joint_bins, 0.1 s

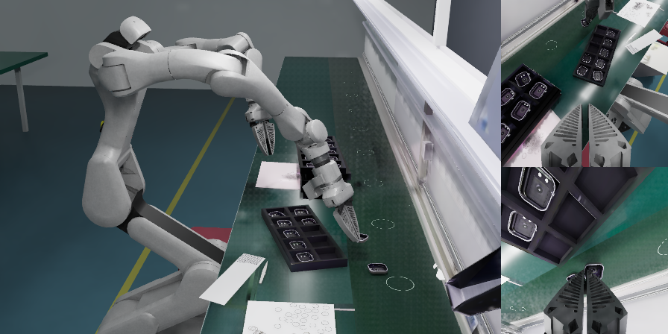R joints 32 -8 -144 -73 6 -12 42, 687 -149 68, 44 -20 -88, 53 85 7, 2. L joints 72 86 -13 -135 -66 77 -31, 394 256 191, 23 -29 -93, -78 -62 0, 13. Camera 542 -1766 870, -10 93 -34, 99 10 0

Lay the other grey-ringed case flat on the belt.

127 126 123 134 118 141 117 0 128 128 128 128 128 128 128 30
